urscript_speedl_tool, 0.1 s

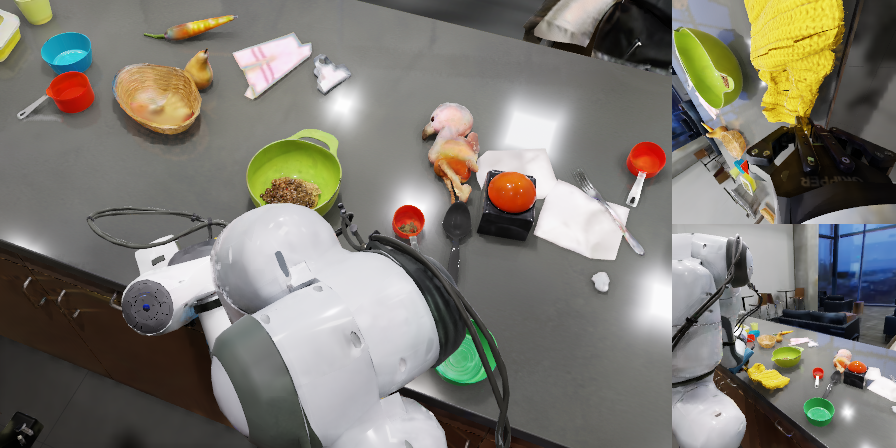R -235 1028 571, 1 83 56, -34 53 -78, 14. Camera 1091, 0 83 56, 100 0 0

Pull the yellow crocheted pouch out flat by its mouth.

speedl(in_tool([-0.020, 0.008, 0.007, 0.00, 0.00, 0.00]), a=5)
rq_move(254)
